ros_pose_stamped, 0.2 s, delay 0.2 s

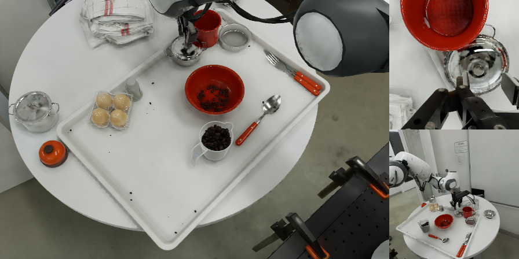R 753 -80 92, 0 0 -100, -94 33 0, 42. Camera 223 331 828, 35 -29 -89, -64 -77 0
pose: {position: {x: 0.7531, y: -0.0795, z: 0.0922}, orientation: {x: -0.580, y: 0.815, z: 0.000, w: 0.001}}
gripper: {position: 0.0423}

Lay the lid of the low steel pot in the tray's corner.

pose: {position: {x: 0.7560, y: -0.0839, z: 0.0781}, orientation: {x: -0.580, y: 0.815, z: -0.002, w: 0.000}}
